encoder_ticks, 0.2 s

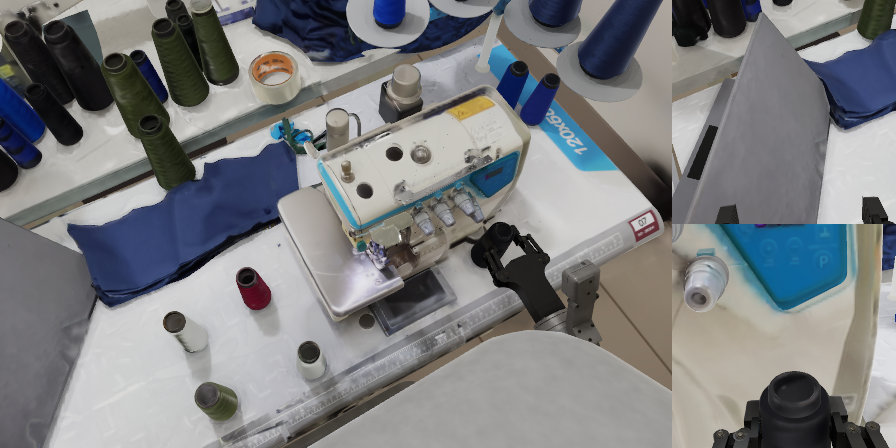R joints -48 11 6 -98 16 -34 1, 298 -330 94, 100 -6 -6, -6 -100 0, 38. L joints 25 43 -56 -119 -14 59 -70, 354 438 310, 73 -31 -61, -38 -93 2, 72. Camera 123 49 882, 36 -18 -91, -45 -89 0
1501,2174,2117,932,2227,1664,2057,38,2333,2539,1407,693,1886,2724,1246,72

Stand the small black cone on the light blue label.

1494,2175,2119,919,2228,1671,2056,20,2333,2539,1407,693,1886,2724,1246,72
